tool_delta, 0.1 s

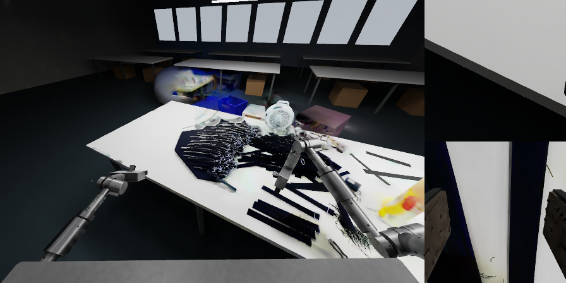R 367 688 477, 0 100 1, 63 0 77, 49. L -451 693 588, 0 67 75, 100 0 0, 78. Base. Camera 801, 0 61 79, 100 0 0

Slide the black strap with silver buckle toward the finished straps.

R489490486500500500499 L500500500500500500500 B500500500
